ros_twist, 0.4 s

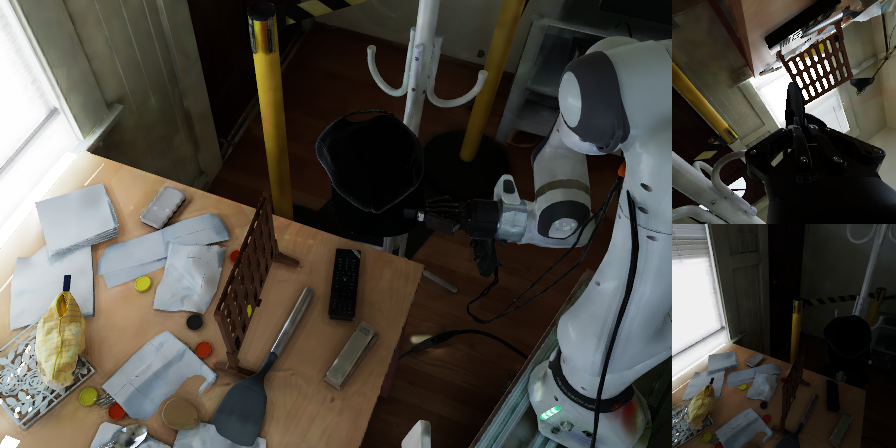R 423 -67 167, 84 55 3, -49 73 48, 8. Camera 110 563 1144, 35 -44 -83, -78 -63 0

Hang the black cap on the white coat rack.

twist: {linear: {x: 0.013, y: -0.026, z: 0.001}, angular: {x: -0.05, y: -0.10, z: -0.05}}
gripper: {position: 0.000}
